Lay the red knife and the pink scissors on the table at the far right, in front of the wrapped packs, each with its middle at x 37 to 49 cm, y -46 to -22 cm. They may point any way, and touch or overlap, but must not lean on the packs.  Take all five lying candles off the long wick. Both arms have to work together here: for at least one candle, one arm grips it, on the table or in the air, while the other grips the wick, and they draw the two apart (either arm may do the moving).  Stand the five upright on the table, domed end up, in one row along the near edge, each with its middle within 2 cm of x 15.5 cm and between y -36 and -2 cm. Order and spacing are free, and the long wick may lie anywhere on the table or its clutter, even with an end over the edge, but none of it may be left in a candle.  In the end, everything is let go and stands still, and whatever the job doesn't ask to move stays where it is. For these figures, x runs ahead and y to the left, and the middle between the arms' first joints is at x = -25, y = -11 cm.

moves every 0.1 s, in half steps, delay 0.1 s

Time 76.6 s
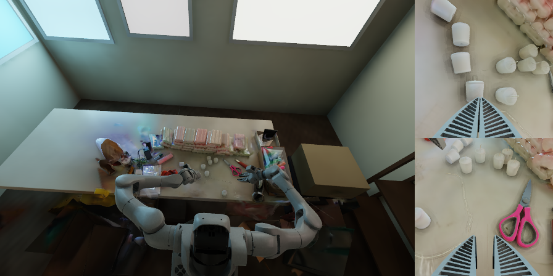C551 R575818402447581524543501590028e628738297 L494817405521587544581459542000e406704342

R502496504 L500500500500500500505
hold
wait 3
L500500500500500500540
L500500500500500500540
L500500500500500500538
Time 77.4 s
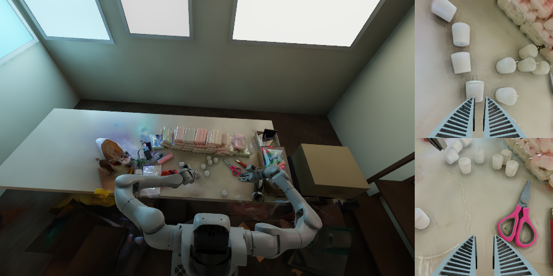C551 R575818403447581525543501590028e628738297 L493817405521587544581459542026e406704342

L500500500500500500519
L500500500500500500509
hold
hold
hold
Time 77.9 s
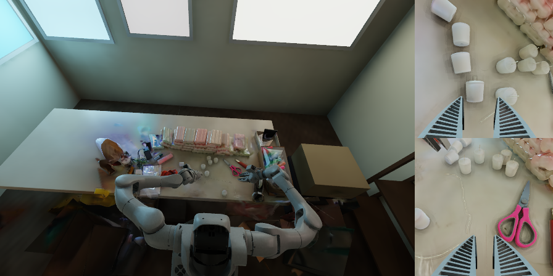C551 R575818403447581525543501590028e628738297 L493817405521587544581459542053e406703343

hold
L495498509489500501500
L488498519479502503500
L488492529482504503500
L490496523476506503500
L491498516469506505500e540466533
L495498514469506505500e553474539
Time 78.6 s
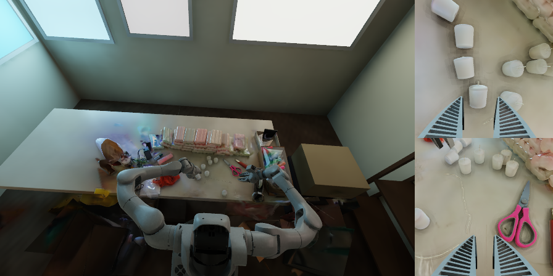C551 R575818403447581525543501590028e628738297 L491818409520595522583472548053e411699347

L501498511470506503500
L505508507480504501500
L507514504492504501500
L505518497494502500500
L504516496494502500500
